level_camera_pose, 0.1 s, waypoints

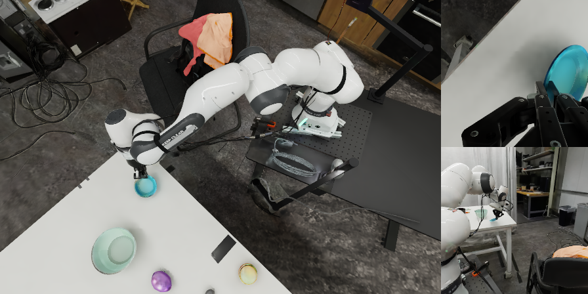R -318 1007 246, 2 95 -32, 7 -32 -95, 7. Camera 1062, 0 94 35, 100 0 0
R421752312502595468507468405007

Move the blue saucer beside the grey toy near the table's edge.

R431752301510593465522464409000
